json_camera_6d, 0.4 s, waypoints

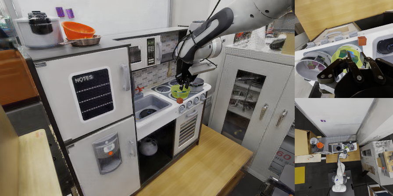R 205 -61 894, -6 76 65, -90 24 -36, 31. Camera 469, -3 -88 -48
{"arm": {"position": [0.205, -0.061, 0.894], "rotation": [0.423, 0.605, -0.674, -0.904, 0.235, -0.356], "gripper": 0.031}}

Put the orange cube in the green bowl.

{"arm": {"position": [0.183, -0.037, 0.871], "rotation": [0.498, 0.597, -0.629, -0.863, 0.268, -0.429], "gripper": 0.031}}
